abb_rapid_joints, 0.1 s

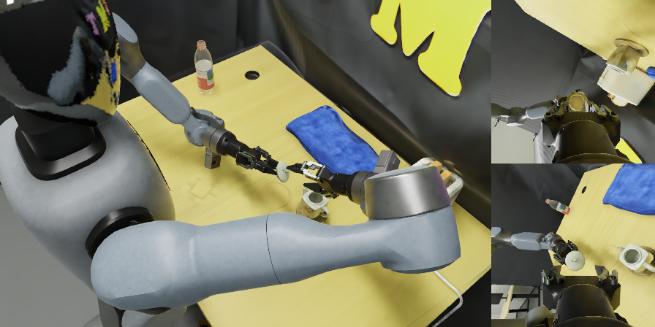R joints 54 57 -124 85 127 -26 -54, 445 -40 207, -19 84 -51, 46 -39 -80, 77. L joints -11 -39 94 -88 71 36 -54, 431 16 182, 24 -96 14, 87 15 -46, 36. Camera -30 -500 1026, 37 53 -76, 82 -57 -1
T_ROB_R: MoveAbsJ [53.8,57.3,-123.7,85.1,126.6,-26.1,-54.3], vmax, fine, tool0;
T_ROB_R: g_MoveTo 76.6;
T_ROB_L: MoveAbsJ [-10.5,-39.4,93.9,-87.8,71.1,36.4,-53.7], vmax, fine, tool0;
T_ROB_L: g_MoveTo 35.9;

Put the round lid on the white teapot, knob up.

T_ROB_R: MoveAbsJ [54.0,57.3,-123.8,85.1,126.7,-26.0,-54.5], vmax, fine, tool0;
T_ROB_R: g_MoveTo 75.9;
T_ROB_L: MoveAbsJ [-9.8,-40.1,93.3,-86.5,70.7,36.8,-54.5], vmax, fine, tool0;
T_ROB_L: g_MoveTo 0.0;
